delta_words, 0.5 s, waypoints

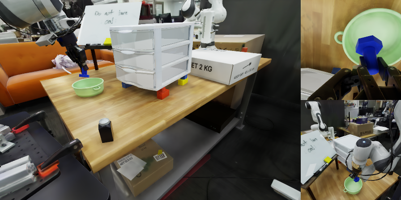R -327 176 706, 24 96 13, -79 11 61, 22. Camera 315, -2 46 89, 100 5 0

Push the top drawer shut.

R left 17 down 15 away 15 ccw 2 tipright 2 close 22
